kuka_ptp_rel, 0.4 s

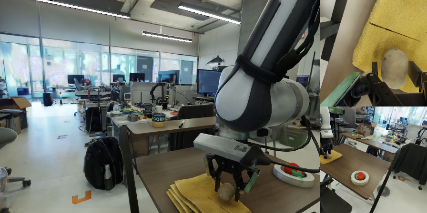R joints 33 43 -13 -120 23 160 66, 523 163 35, -1 -2 -100, 90 43 -2, 51. Camera 237 499 341, 91 -39 -17, -39 -92 3

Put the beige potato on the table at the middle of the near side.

PTP_REL {A1 0.42, A2 -0.26, A3 -0.38, A4 -0.11, A5 0.33, A6 -0.23, A7 -0.26}
GRIP(0.6)
